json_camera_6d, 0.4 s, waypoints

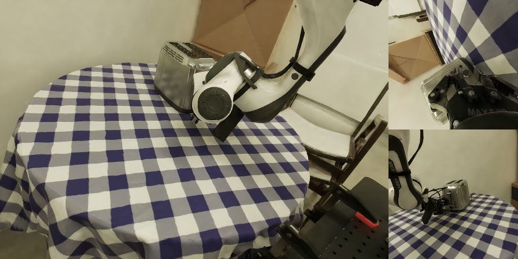R 34 -85 812, -2 -9 100, -61 79 6, 48. Camera 426, 22 -80 -56
{"arm": {"position": [0.034, -0.085, 0.812], "rotation": [0.794, 0.604, 0.068, -0.608, 0.792, 0.062], "gripper": 0.048}}

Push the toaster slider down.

{"arm": {"position": [0.068, -0.133, 0.739], "rotation": [0.681, 0.730, 0.055, -0.720, 0.682, -0.129], "gripper": 0.008}}
